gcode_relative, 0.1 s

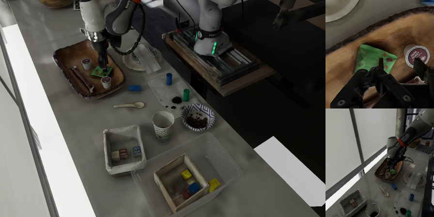R 565 -74 100, -1 0 -100, 44 90 0, 57. Camera 805 874 871, -33 -56 -76, -86 51 0

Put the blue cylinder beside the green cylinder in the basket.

G91 G1 X-11.2 Y21.9 Z-4.3 A0.0 B0.0 C-1.2 S56.5
